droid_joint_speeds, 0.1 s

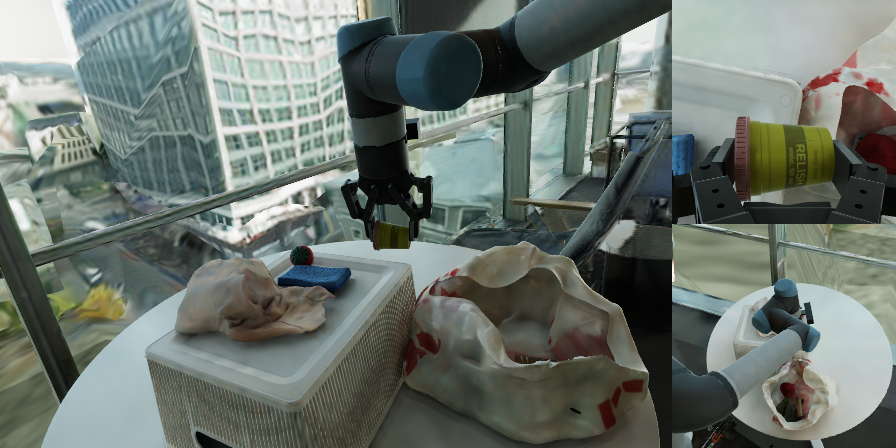R joints -186 -73 93 -117 -98 47, 629 40 241, 10 -14 -98, -80 -59 1, 54. Camera 170 422 471, 81 -49 -33, -55 -82 -12

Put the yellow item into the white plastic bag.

[-0.14, -0.60, 0.90, -0.62, -0.26, -0.19, 0.83]
